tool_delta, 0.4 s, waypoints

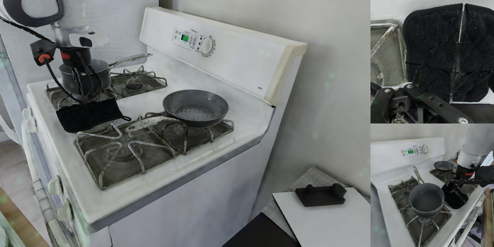R -285 343 631, 2 100 -1, -53 2 85, 89. Camera 420, 3 55 84, 100 -6 0

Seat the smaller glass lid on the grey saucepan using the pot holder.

R501504535499502501499
